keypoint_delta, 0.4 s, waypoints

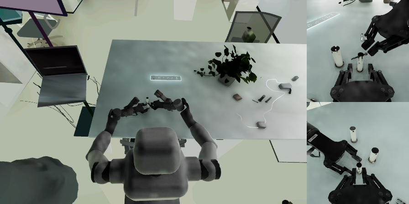R 12 1080 694, -74 56 38, 47 1 89, 14. L -23 1116 696, 83 31 47, 49 0 -87, 38. Camera 1151, 2 83 55, 100 -3 0

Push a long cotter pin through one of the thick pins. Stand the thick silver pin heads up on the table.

R585506522503506494496505487 L437415497497501515483501517
